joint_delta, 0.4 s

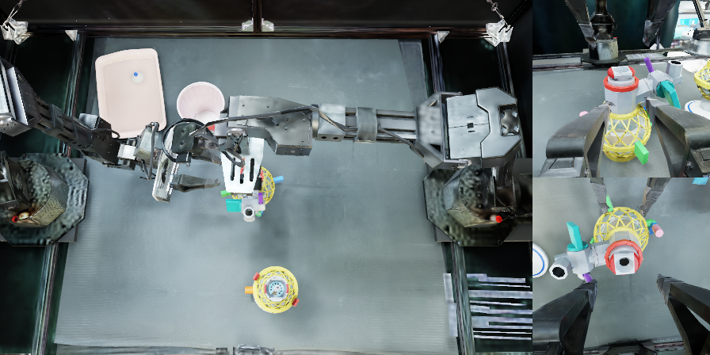R joints -4 26 -29 0 93 2, 23 8 186, 0 -2 -100, 100 -7 0, 56. L joints 21 17 64 32 -85 -8, 28 74 129, -19 -98 4, -98 20 6, 29. Camera -207 -15 934, 27 -1 -96, 0 -100 1

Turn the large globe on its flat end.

R500497493501501499499 L500500500500500500501
